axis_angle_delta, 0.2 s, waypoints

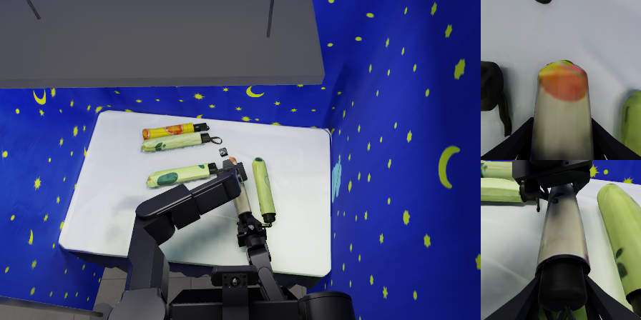R 370 -48 31, 91 21 -35, 23 -97 1, 40. L 554 -3 37, 55 -6 -83, 23 -95 22, 51. Camera -7 2 1287, 44 -3 -90, -3 -100 1

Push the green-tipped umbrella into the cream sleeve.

right position: -0.8 -0.4 0.0; rotation: 0.96 0.16 0.25 0.3; gripper: 4.6
left position: -1.0 -0.5 4.0; rotation: -0.12 0.96 -0.24 1.3; gripper: 6.6
